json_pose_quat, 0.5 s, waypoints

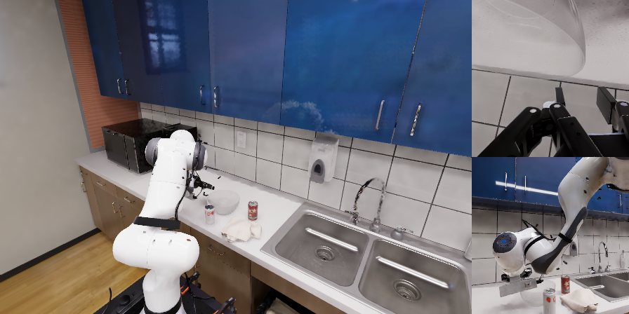R 658 380 128, 80 -21 -56, 13 97 -19, 39. Camera -327 -530 856, 75 55 -37, 59 -81 0
{"arm": {"position": [0.658, 0.380, 0.128], "rotation": [0.455, 0.014, 0.883, -0.113], "gripper": 0.039}}

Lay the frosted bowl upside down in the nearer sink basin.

{"arm": {"position": [0.676, 0.374, 0.082], "rotation": [0.453, 0.018, 0.885, -0.102], "gripper": 0.040}}
